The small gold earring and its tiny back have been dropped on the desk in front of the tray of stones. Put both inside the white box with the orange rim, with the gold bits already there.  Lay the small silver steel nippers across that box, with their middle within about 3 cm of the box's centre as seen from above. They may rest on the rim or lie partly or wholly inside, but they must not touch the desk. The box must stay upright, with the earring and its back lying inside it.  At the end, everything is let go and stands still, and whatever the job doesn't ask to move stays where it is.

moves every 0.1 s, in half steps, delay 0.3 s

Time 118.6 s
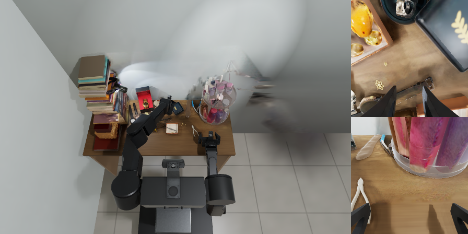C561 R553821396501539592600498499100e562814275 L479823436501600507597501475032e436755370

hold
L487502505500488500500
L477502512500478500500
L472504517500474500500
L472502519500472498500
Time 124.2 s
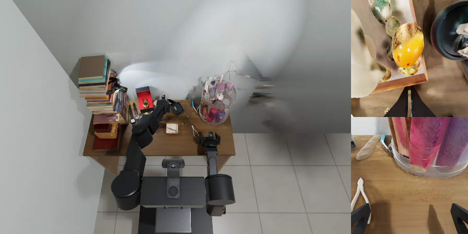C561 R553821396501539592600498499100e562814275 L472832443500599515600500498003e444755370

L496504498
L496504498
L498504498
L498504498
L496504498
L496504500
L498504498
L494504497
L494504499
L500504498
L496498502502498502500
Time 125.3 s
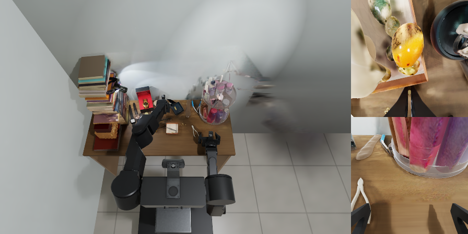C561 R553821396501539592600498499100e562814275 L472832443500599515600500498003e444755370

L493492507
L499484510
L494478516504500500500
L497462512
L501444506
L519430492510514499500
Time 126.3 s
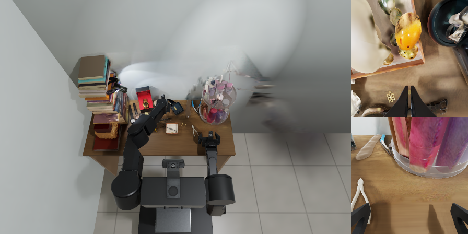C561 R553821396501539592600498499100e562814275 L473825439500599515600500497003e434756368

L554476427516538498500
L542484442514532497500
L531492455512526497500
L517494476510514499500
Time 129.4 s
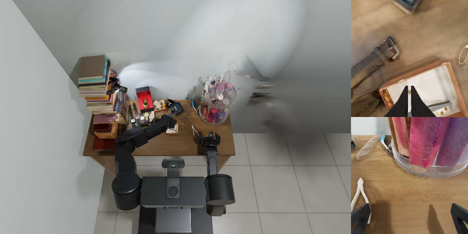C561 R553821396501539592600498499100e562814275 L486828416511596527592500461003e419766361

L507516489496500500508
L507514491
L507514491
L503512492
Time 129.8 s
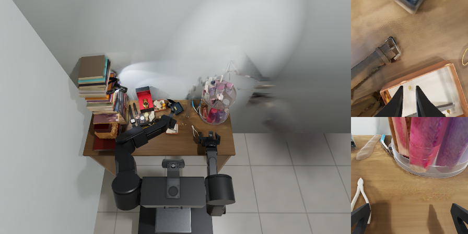C561 R553821396501539592600498499100e562814275 L485829416511596528592501462016e419766361

L502494496
L502476500
L493454513498496500500
L487434525496494500500
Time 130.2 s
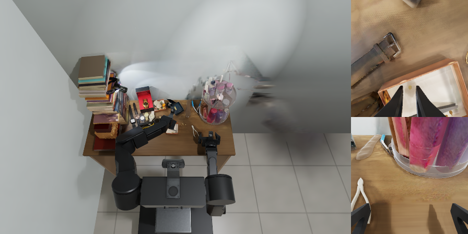C561 R553821396501539592600498499100e562814275 L485830415510596526593500462016e419766361

L465430553494488501520
L441440570492482501520
L422474581489476505510
L418496578487474507500
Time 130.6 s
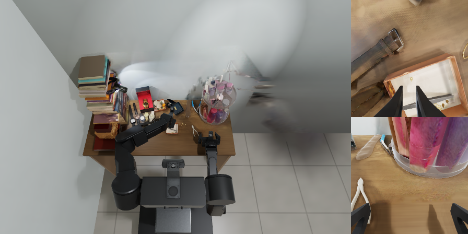C561 R553821396501539592600498499100e562814275 L484823416508598519593499464025e419762363

L434514562487476505500
L459518548490482501500
L491516529492490499500
L500512522496490500500
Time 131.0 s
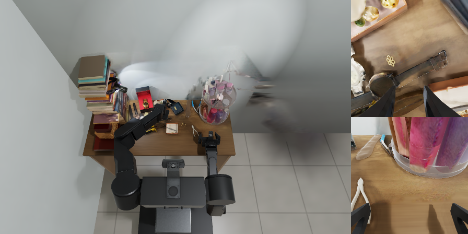C561 R553821396501539592600498499100e562814275 L467823429501599511598502479034e420757366

L504498517
L507488511e509482509
L511484509e505482507
L503482512
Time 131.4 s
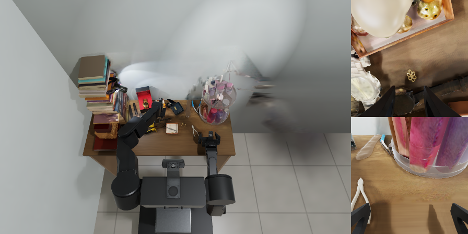C561 R553821396501539592600498499100e562814275 L464828432499600506599502485034e424756367

L505486509
L505488507
L505488507
L506492505
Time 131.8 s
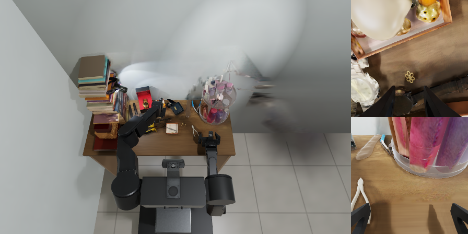C561 R553821396501539592600498499100e562814275 L465828432501600506599500485034e424755368

L506496503
L506500499
L506500499
L506500499
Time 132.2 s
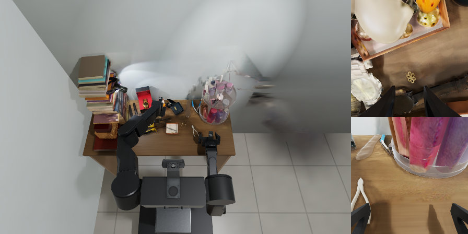C561 R553821396501539592600498499100e562814275 L465826433500600507599501485034e424754368

hold
hold
hold
hold
L502506502502500500500
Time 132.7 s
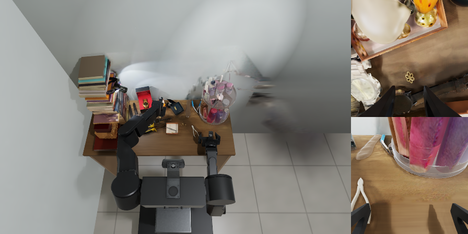C561 R553821396501539592600498499100e562814275 L465826433501600507599500485034e425754368

L502512504504500500500
L502518502504500500500
L496520500
L490526495
L491528493500500500500
L493524491
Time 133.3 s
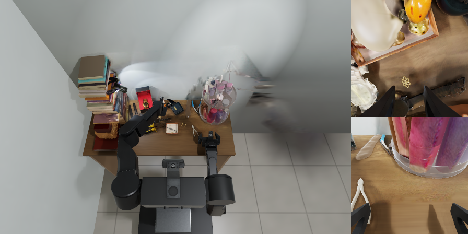C561 R553821396501539592600498499100e562814275 L467826435502599512599500484034e425755368

L493516491
L490510495
L490510497
L490510497
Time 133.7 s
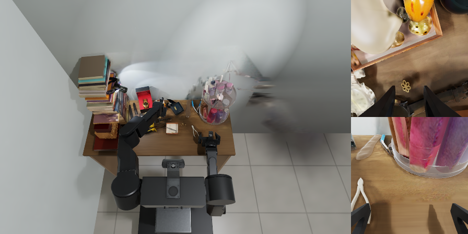C561 R553821396501539592600498499100e562814275 L467829435502599512599500484034e426756368

L492508495
L492506497
L494502499
L496500502
hold
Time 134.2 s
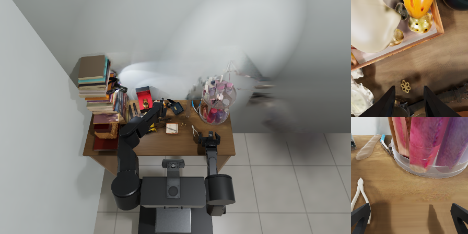C561 R553821396501539592600498499100e562814275 L467830434502599512599500484034e426756367

hold
L496500502
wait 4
L498506500
L498512502
L498512500
L498514498500498500500
L504516496
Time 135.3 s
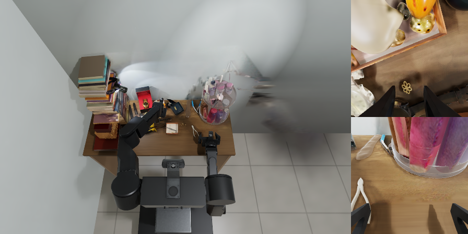C561 R553821396501539592600498499100e562814275 L466830435502599512599500484034e426757367

L507512495
L507508495500500500466
L509508495500500500466
L507508495500502500481
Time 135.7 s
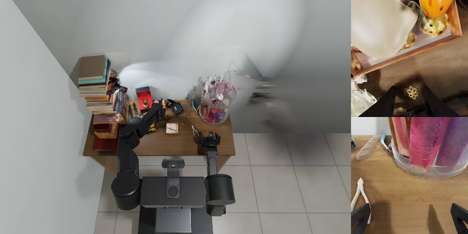C561 R553821396501539592600498499100e562814275 L464832435502599513599500485034e426757367

L509508493500502500492
L507508493498502500492
L507508493498502500492
L507506495
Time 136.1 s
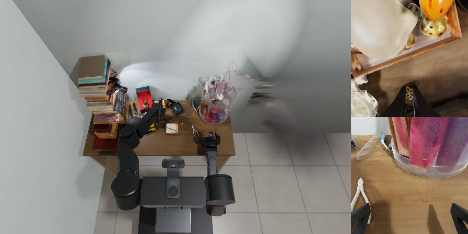C561 R553821396501539592600498499100e562814275 L464832435502599513599500485009e426757367

L509506495
L507506495
L507506495
L507506495
L507506495
L505506494
L505506494
L505506494
L503506494
L502506496
L500506496
L503506494
L502506496
L502506496
L503506494
L502500500
L502494504502500500492
L501486510
L503480512504502500492
L505462511
L507446507
L523432494508506499492
L532428485512512499492
L541434468516518498492
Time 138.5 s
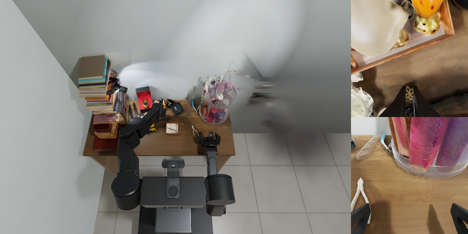C561 R553821396501539592600498499100e562814275 L468831433502599512599500484009e425757367

L549448455518520498492
L560466446517524496492
L556488441512522497492
L537498455510516499492
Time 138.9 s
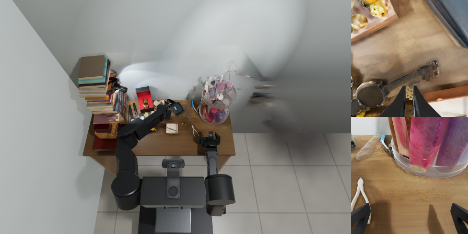C561 R553821396501539592600498499100e562814275 L479821426505598519597500475009e423758366

L529496471512514499492
L515496487510508499492
L509498493
L495494506
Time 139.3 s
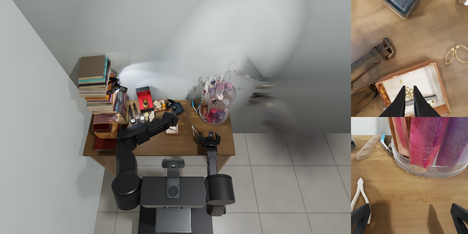C561 R553821396501539592600498499100e562814275 L490823414510597524593500463009e422762364

L493484513
L494480516
L494480516
L494480516
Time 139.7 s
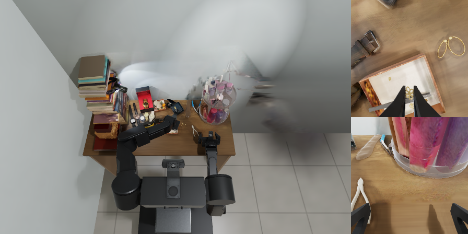C561 R553821396501539592600498499100e562814275 L491826411511597524592499462009e422764363

L494480516
L493484513
L493486513
L495488512
L497494506
L496498502
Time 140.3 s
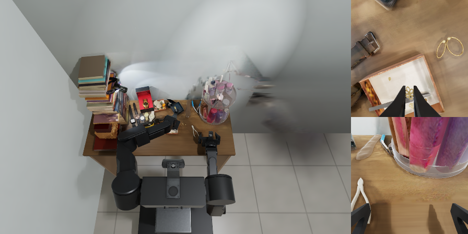C561 R553821396501539592600498499100e562814275 L492824412511596525592500461009e422763363

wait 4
L498510502
L498518502
L498530500
L496538498
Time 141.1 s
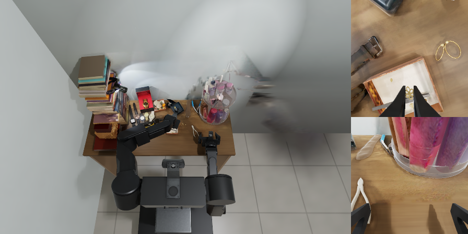C561 R553821396501539592600498499100e562814275 L492823413511596526592500461009e422763364

L497540492
L499538488
L503528492
L505522492
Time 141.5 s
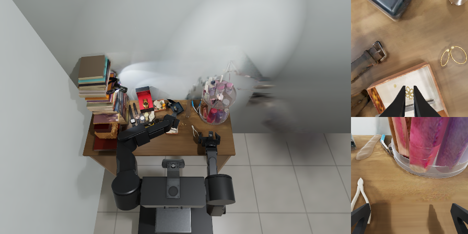C561 R553821396501539592600498499100e562814275 L490827414511596528592501462009e422764363

L507518491496500500519
L509516489496500500519
L509516489496500500515
L509516489
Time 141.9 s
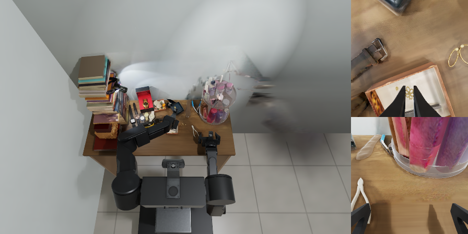C561 R553821396501539592600498499100e562814275 L490828415510596528593501462012e422764363

L509514491
L509510491
L506504497
R489500507488496499460 L500488498
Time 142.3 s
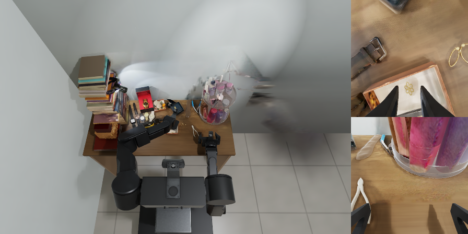C561 R553821396501539592600498499100e562814275 L490830414510596526593500462026e423765363

R479498512478492496460 L498474498
R465480529474486495460 L488448499
R460476534467484493479 L478428500
R462474538467484491495 L443414506519496496500
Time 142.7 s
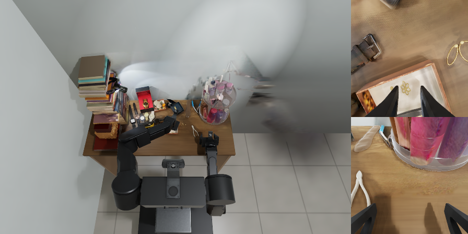C561 R551824395500549587600498501063e562814279 L491830412510596525593500463026e422765363

R460480536465484492500 L411418503529488493500
R460490534462484494500 L387434489537486490500
R460496534460484494500 L383448480544484486500
R456500534458482494500 L387476467537484488500e389538407
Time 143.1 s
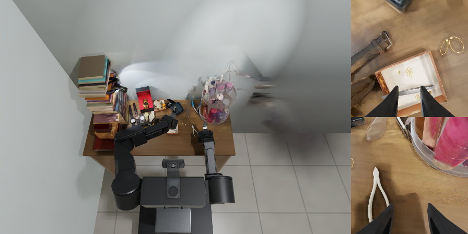C561 R542820400494572569599496513042e562813295 L483817412511594534594502466026e412762360

R454502536458482494500 L392484471533486489500e405540402
R452510533460484496500 L414488479527488489500
R447516529460486498500 L417486490525488492500
R516530518478488474500e607398597 L438486496521490494500
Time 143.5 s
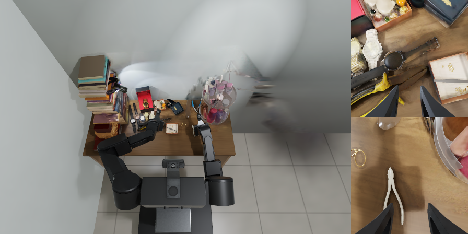C561 R531819407487591539596502527042e569803320 L459811409512576563598502479026e391766345

R532532517494498481500 L448490495515492495500
R495532493494500497500 L470490497506496499500
R485520490 L480490498
R490508495 L490488503
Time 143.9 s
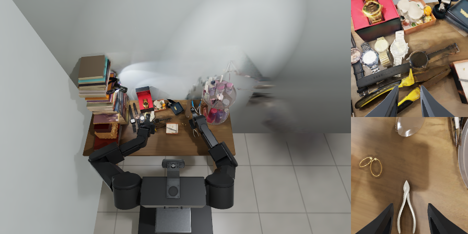C561 R530821411491595528595499532042e580791335 L450810409512567573599500484026e384770335

R494506497 L490488503
R494506497 L490488503
R494506497 L488490501
R496504498 L492494501
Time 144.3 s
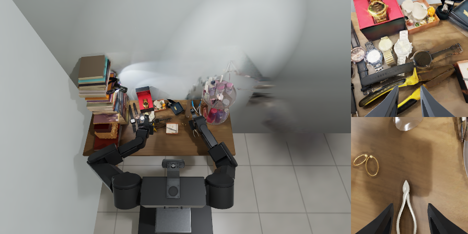C561 R529823411491596527595500532042e579792335 L449810408511567573599500485026e382770333

L498496502
hold
hold
R498514496500500500493
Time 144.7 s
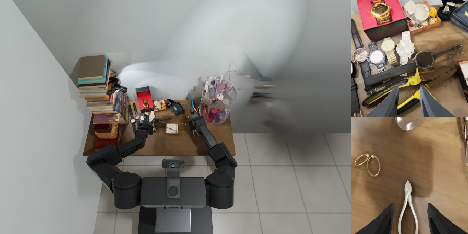C561 R529823410491596526595500532042e579792335 L448809408511567574599500485026e382770333

R497526494500500500493
R497530490
R499516494e515486508
R500508500e521478514
R512506503
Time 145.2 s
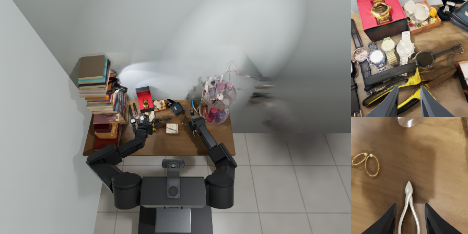C561 R528827409491596526595500532034e579793334 L448809408511567573599500485026e382770333

R525504511
R519508508
R518514504e521480510
R518518502e523476512
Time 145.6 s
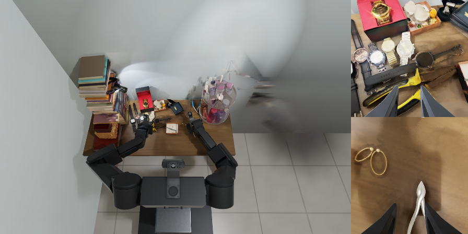C561 R525830408490596526594501534034e580791335 L448809408511567574599500485026e382769333

R526518499497500494466
R524516498496502496466
R520514496494502497481
R515514493494502497500
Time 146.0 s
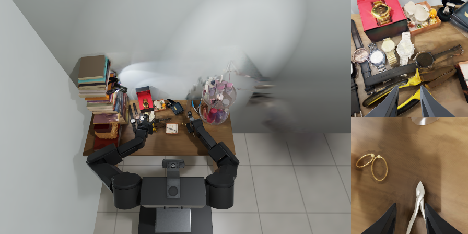C561 R525830410489595529594500534019e581789337 L448809408511567574599500485026e382769333

R515514493494502497500
R515514493494502497500
R515514493
R515514493
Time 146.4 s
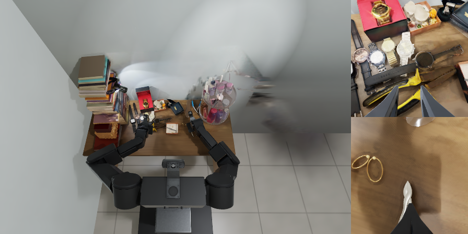C561 R526830410489595529594500534000e581789337 L448809408511567574599500485026e382769333

R515514493
R515514493
R515514493
R515514493
R515514493
R515514493
R515514493
R515514493
R515514493
R515514493
R515514493
R508502497
R500488500496504498500
R498484502498504498540
R493480507502500500540e508478519
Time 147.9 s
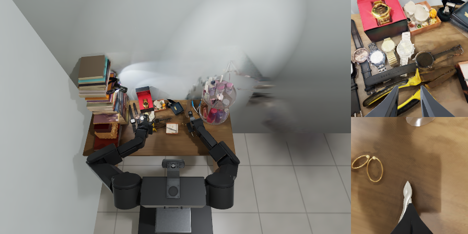C561 R526830410490596527594500534000e581788337 L448809408511567574599500485026e382769333

R493482509504500500536e512472521
R501486508504498498516
R507492509
R505494513
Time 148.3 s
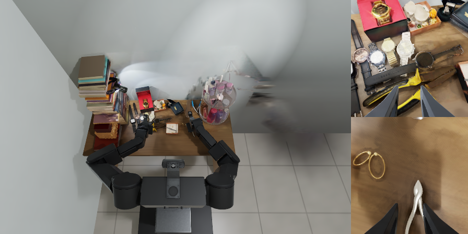C561 R524830409491597524595501532042e582787339 L448809408511567574599500485026e382769333

R503498508e511482511
R501500508e511480513
R507500509
R505500509
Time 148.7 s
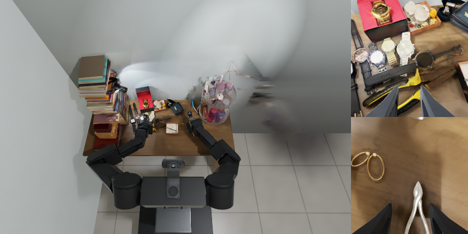C561 R524832409490596524595502532046e582785340 L448809408511567574599500485026e382769333

R505502509
R507502507e507488509
R507502507e507488509
R508502505
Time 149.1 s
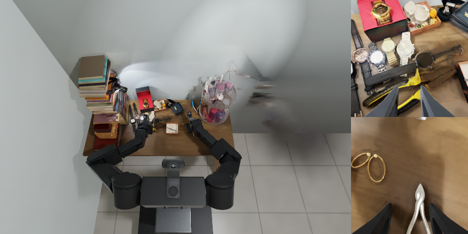C561 R524832409491596526594500533046e583784342 L448809408511567574599500485026e382769333

R508502505
R506502505
R508502505
R508502505
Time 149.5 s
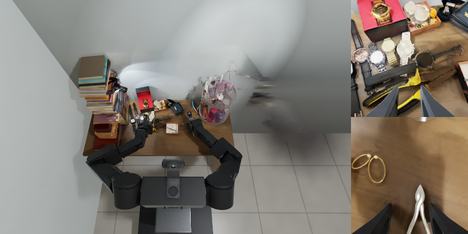C561 R524832410490596526594501533046e584782342 L448809408511567574599500485026e382769333

R506502505
R508502505
R508502505
R506502505
R508502505
R508502505
R512502505502502498484
R515504508502502498484
R510502505500500498463
R504500502500500500471
R502500500500500500486
R502500500500502500490
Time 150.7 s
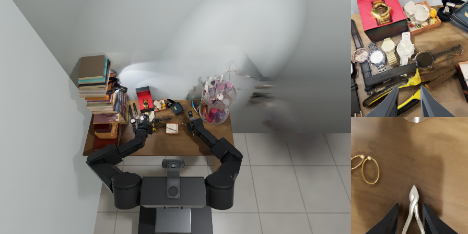C561 R526832411491596527595500533015e584782342 L448809408511567574599500485026e382769333

R502500500500502500490
R500498500500500500490
hold
hold
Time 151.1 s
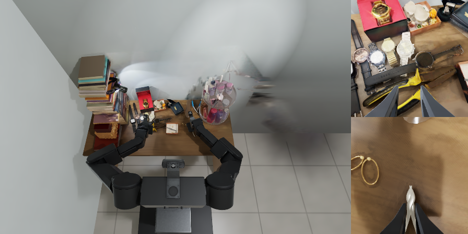C561 R526832411491596527595500533011e584782342 L448809408511567574599500485026e382769333

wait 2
R500486500
R500474500
R487452505504502500490
R477434510506506501490
R444418521510510503490e475464548
R415414524510514505490e451458564
R373430520510512505490
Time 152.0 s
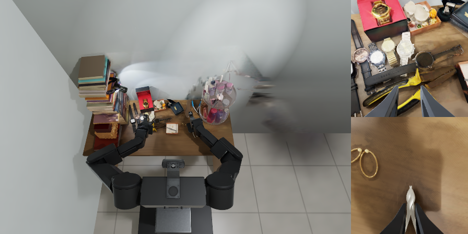C561 R527829408495597522596499527011e582780345 L448809408511567574599500485026e382769333

R356452516510514505490
R366478511504514504490
R394492516504516500490e399472546
R426498519504514500490e424466537
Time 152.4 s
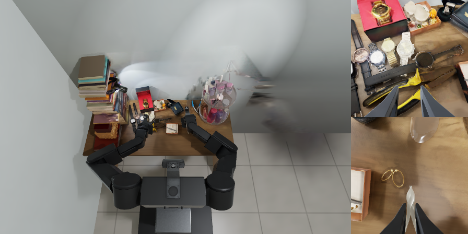C561 R509819411497597526599500512011e572776354 L448809408511567574599500485026e382769333

R440498520504508498490
R452502513
R459504506
R478498504e485484511
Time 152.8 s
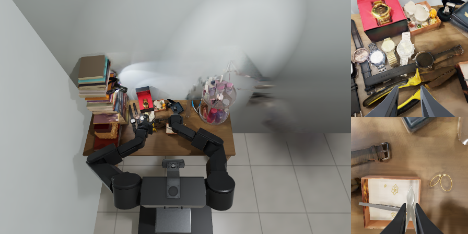C561 R494821413501596527600499501011e555774360 L448809408511567574599500485026e382769333

R487492505e495482512
R495480512506496499490
R494476516508498501490
R493478513508500501490
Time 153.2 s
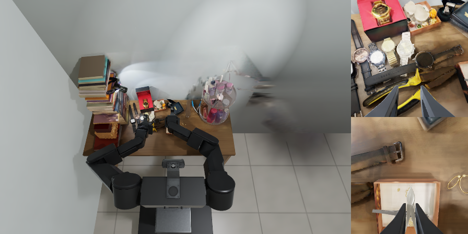C561 R489824411500597524600500501011e550774361 L448809408511567574599500485026e382769333

R493480511506498503490
R493484509
R496490504
R496494502
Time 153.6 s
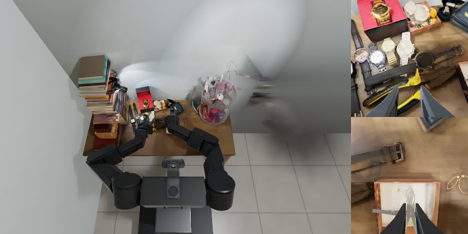C561 R489822413501596526600499501011e549773361 L448809408511567574599500485026e382769333

R496496500
R498496500
hold
hold
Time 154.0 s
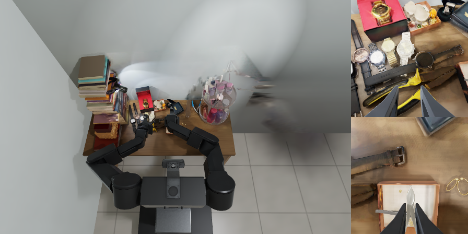C561 R489822414500596527600500501011e549772362 L448809408511567574599500485026e382769333

hold
hold
hold
R502506502
